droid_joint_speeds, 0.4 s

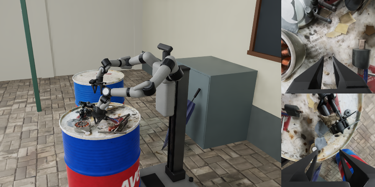R joints -40 61 -24 -121 29 85 -45, 503 -255 136, 19 17 -97, 64 -77 0, 62. L joints -56 18 -56 -75 30 59 -31, 587 27 19, 17 -29 -94, -85 -53 1, 25. Torso joints 640. Base. Camera 935 1630 824, -37 -86 -34, -92 39 0

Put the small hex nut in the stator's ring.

[0.00, 0.00, 0.00, 0.00, 0.00, 0.00, 0.00, 0.31, 0.02, -0.01, 0.00, 0.02, -0.02, -0.03, 0.00, 0.72, 0.000, 0.000, 0.000, 0.000]
